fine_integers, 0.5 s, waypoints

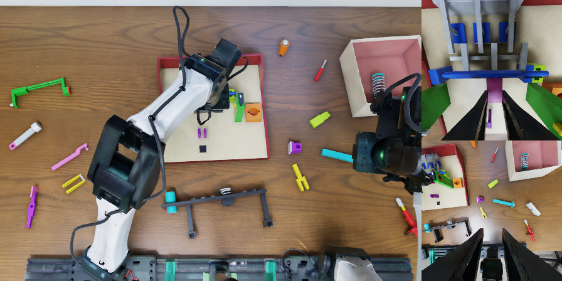R 220 -267 269, 36 -2 -93, -7 -100 0, 31. L 409 31 62, 22 1 -98, 4 -100 0, 23. Camera 24 27 900, 32 0 -95, 0 -100 0
21951,-26728,26872,30744,-1062,5722,3098,40950,3069,6216,-31207,-578,-3463,2320

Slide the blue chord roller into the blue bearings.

21984,-26774,26944,30692,-995,5831,3014,40910,3401,5606,-31169,-442,-3405,0
